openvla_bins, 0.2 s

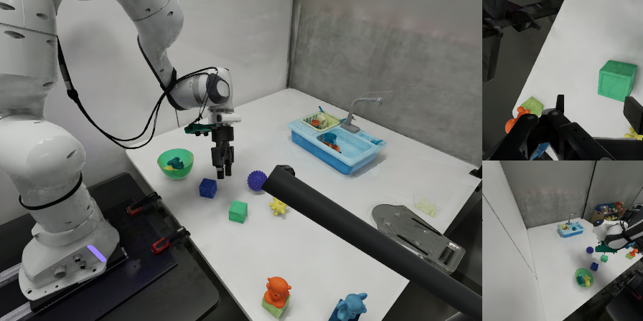R -56 51 852, 4 100 7, 31 -8 95, 67. Camera 752, 0 -78 -63

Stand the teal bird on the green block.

112 117 141 138 112 125 192
